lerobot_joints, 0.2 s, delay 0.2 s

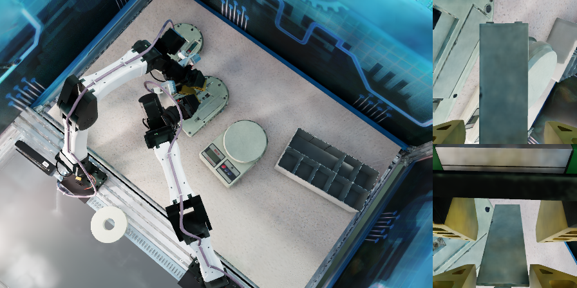R joints 59 130 111 -28 48 -20, 403 114 161, 87 1 -50, 43 -53 73, 28. L joints -7 119 98 -48 47 -44, 445 123 147, 15 -75 -64, 39 -55 74, 46. Camera 138 -195 1281, 17 13 -98, 62 -79 0
{"right_j1.pos": 58.5, "right_j2.pos": 130.0, "right_j3.pos": 111.2, "right_j4.pos": -28.5, "right_j5.pos": 47.7, "right_j6.pos": -19.5, "right_grip.pos": 30, "left_j1.pos": -7.2, "left_j2.pos": 118.7, "left_j3.pos": 98.0, "left_j4.pos": -48.4, "left_j5.pos": 47.1, "left_j6.pos": -43.8, "left_grip.pos": 49}

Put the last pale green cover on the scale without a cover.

{"right_j1.pos": 58.5, "right_j2.pos": 130.0, "right_j3.pos": 111.2, "right_j4.pos": -28.5, "right_j5.pos": 47.7, "right_j6.pos": -19.5, "right_grip.pos": 25, "left_j1.pos": -7.4, "left_j2.pos": 118.8, "left_j3.pos": 97.5, "left_j4.pos": -47.3, "left_j5.pos": 46.8, "left_j6.pos": -44.1, "left_grip.pos": 50}
